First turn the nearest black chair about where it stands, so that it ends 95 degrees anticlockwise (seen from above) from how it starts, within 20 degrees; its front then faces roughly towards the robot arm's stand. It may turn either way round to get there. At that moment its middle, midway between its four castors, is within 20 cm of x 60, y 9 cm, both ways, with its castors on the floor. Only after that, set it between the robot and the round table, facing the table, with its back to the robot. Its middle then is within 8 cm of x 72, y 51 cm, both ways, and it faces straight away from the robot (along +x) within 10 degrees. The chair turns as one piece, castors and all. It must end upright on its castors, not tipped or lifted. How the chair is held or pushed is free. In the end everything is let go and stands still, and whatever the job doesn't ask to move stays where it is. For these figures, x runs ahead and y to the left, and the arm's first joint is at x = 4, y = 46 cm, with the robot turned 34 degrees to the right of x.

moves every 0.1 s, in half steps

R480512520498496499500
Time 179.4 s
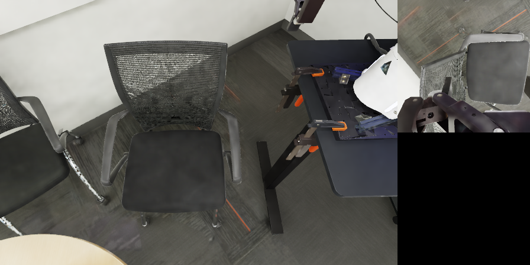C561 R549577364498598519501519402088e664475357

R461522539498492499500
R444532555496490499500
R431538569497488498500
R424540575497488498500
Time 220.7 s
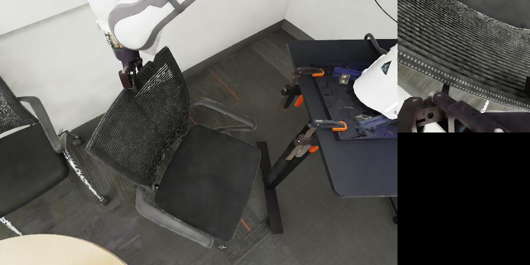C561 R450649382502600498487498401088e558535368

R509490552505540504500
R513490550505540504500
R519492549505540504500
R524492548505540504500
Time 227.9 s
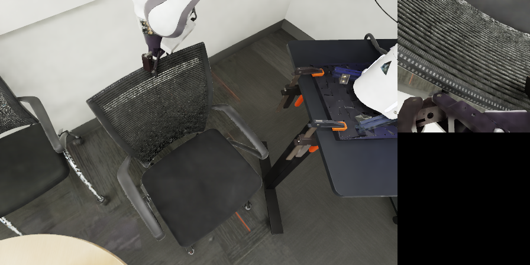C561 R470653400502600500448501415088e563520373

R547468487502536504500
R550466487500536503500
R552466487500538503500
R555466486500538503500
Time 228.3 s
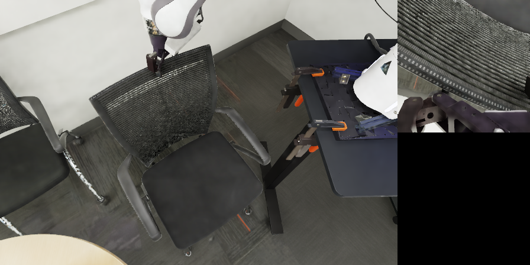C561 R475652399502600499443501418088e565517373

R556466485502538504500
R560468483502538504500
R564468481502540504500
R566468479500542503500
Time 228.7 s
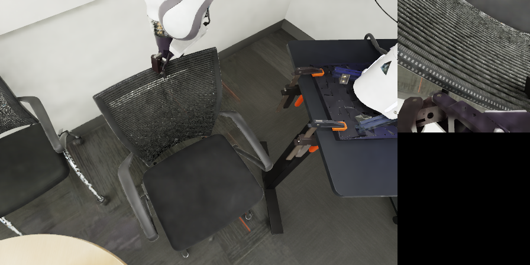C561 R478652397502600500439501421088e566514372

R500500500500500500500
hold
R494500501
hold
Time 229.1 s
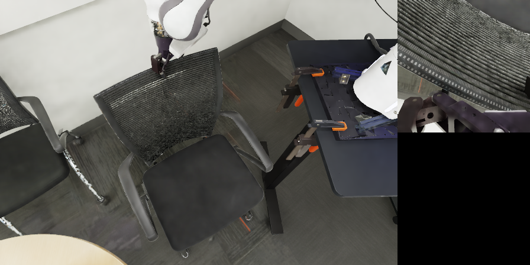C561 R478652397502600500439501421088e566514372

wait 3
R503498500500504503500
R506496495502508504500
R509496492502520504500
R513496490502532504500
R517494488502534504500
R520490483502536504500
R524486481502536504500
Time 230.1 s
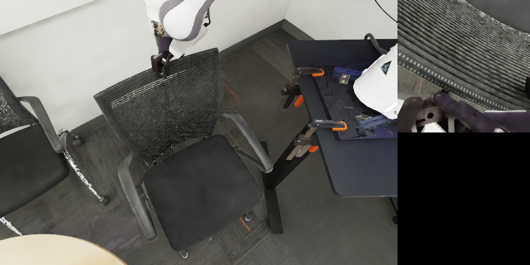C561 R479652397502600500438501422088e566513372

R528482479502538504500
R534480478502538504500
R537476477502538504500
R540472477500538503500
